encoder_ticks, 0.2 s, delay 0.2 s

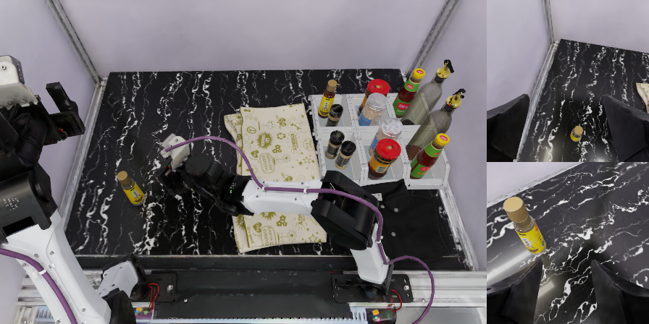R joints 66 115 79 21 10 3, 266 225 162, 54 80 -25, 83 -56 -1, 58. L joints 25 57 100 -55 13 3, 230 380 462, 96 21 -20, 22 -98 1, 86. Camera -177 6 953, 51 2 -86, 0 -100 -2
2796,3359,2951,2286,2156,2085,58,2333,2692,3187,1417,2199,2079,86

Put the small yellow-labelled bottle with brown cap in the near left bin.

2825,3514,3190,2248,2056,2049,57,2333,2692,3187,1417,2199,2079,86
